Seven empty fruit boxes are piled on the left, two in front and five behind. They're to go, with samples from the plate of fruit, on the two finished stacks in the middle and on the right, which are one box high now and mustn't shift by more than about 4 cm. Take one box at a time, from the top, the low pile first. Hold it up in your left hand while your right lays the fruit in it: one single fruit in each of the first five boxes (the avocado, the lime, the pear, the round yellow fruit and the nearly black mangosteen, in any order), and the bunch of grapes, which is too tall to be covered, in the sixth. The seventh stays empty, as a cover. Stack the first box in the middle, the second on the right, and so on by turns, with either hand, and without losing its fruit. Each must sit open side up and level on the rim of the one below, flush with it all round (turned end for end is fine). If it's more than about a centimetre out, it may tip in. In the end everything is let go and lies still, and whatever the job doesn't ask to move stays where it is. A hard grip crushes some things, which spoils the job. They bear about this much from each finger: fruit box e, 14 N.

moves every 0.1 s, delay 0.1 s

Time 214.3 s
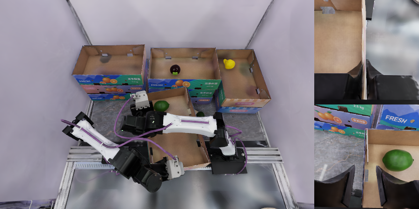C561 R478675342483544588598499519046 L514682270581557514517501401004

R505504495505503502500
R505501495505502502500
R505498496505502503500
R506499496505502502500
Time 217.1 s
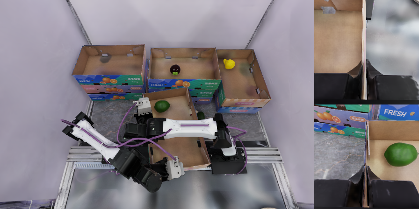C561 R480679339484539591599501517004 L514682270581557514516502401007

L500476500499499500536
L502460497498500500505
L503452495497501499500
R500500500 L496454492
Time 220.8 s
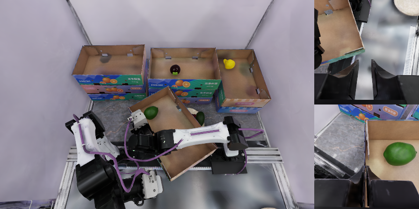C561 R471681322451540578584499554004 L498653257583553520523501403025

R519477475499476502497 L508498510502490501500
R522469481499478502497 L507502510503490501500
R522469483500480502497 L505504512504490501500
R521471484500482500497 L502503518503490500500
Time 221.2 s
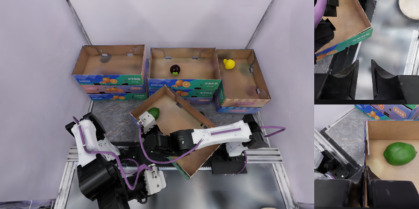C561 R479674316436540566572501569004 L499652259580554526530501405025

R522476485500484498497 L500502522502490499500
R523478485500486496497 L499503526502490498500
R519487488501489495497 L498503523502492498500
R518484490501491495497 L494505530503491498500
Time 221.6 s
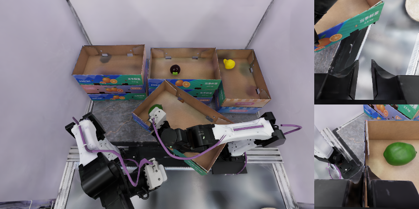C561 R487662313427538557563504578004 L499652264578554530536500407025

R517477493501492496497 L491508536503491499500
R519468494500493496497 L489511542504489499500
R513472495500494498497 L492509533503491499500
R516472502500497499497 L491507534503491499500
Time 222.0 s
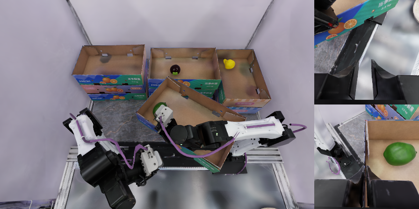C561 R494655311425540553559502581004 L496652273577554535542499409025

R519477508500498497497 L490509537503491500500
R521476513500500496497 L488511543504489501500
R524474520500502498497 L487509547504489501500
R527477528500504498497 L488508546504490502500
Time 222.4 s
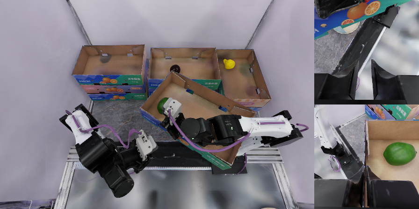C561 R499648312425540552558502582004 L493653282575553540549496413025

R528482532500505497497 L489511545504491504500
R526486535500506497497 L493511541503493504500
R523489535500507497497 L497511536502495505500
R522493536500508497497 L501511533501496505500
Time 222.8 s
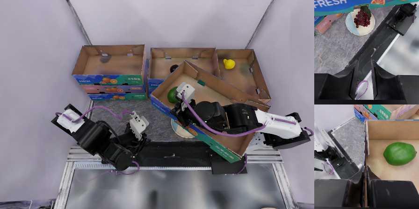C561 R510639323430539559565502576004 L486654301568552552563496422025

R513495526500505498497 L506509520501500505500
R513495527500505499497 L509509519500501505500
R513495529499506500497 L512510520500502505500
R517494537499509500497 L510510529499500504500
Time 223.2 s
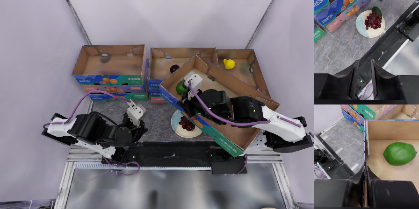C561 R518638333436541566572501569004 L483654312562554557569497428025

R511494528500506500497 L511507519499502502500
R511494527500506500497 L514505517499504501500
R512495529500506500497 L516505518499505501500
R517495538500508501497 L513507529499501501500
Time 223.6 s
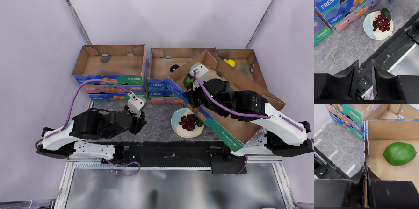C561 R524638342444542572579501561004 L481655321557556561574498433025

R513495532501507501497 L513506524
R511495531501506501497 L516506522499504501500
R510495532501506502497 L517506524499503501500
R514495540501508502497 L516506532499500501500
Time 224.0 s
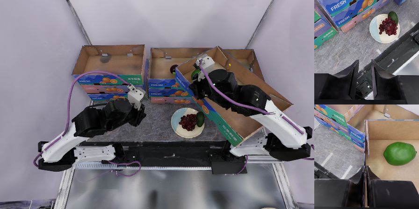C561 R532638352453543577586500552004 L480656329552557564578499437025

R509494535501506502497 L515505527
R506494535502505502497 L515503527499502499500
R506494537502505502497 L514501528500501498500
R512493544502507503497 L511501535500499498500
